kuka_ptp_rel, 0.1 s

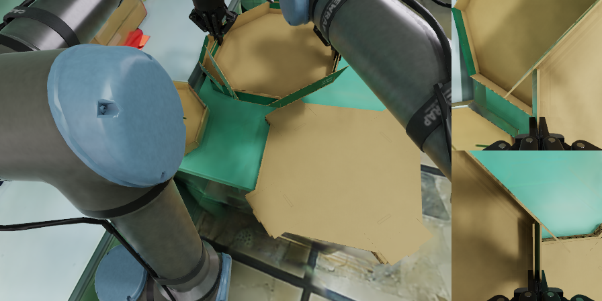R joints -51 -120 -66 -85 91 38, 626 40 222, 0 -1 -100, 3 -100 1, 3. L joints -73 -107 -85 -79 91 15, 616 354 222, 0 0 -100, 3 -100 0, 3. Camera 91 13 751, 35 32 -88, 37 -91 -18

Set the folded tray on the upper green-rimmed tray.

R: PTP_REL {A1 -0.02, A2 -0.48, A3 0.44, A4 0.07, A5 0.21, A6 0.25}
R: GRIP(0.0)
L: PTP_REL {A1 0.13, A2 -0.55, A3 0.45, A4 0.09, A5 0.01, A6 0.40}
L: GRIP(0.5)
